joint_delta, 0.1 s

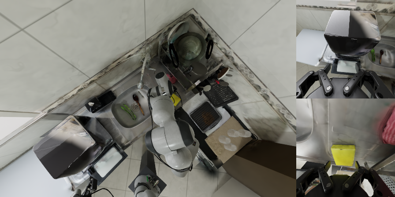R joints 13 28 -49 -132 0 126 -42, 284 -520 181, -50 -4 -86, 8 -100 0, 90. L joints 4 -64 6 -158 4 124 7, 352 269 543, 51 3 -86, 1 -100 -3, 90. Camera 325 -225 1315, 11 -12 -99, -75 -66 0

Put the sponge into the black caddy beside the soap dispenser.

R498499503500505503498500
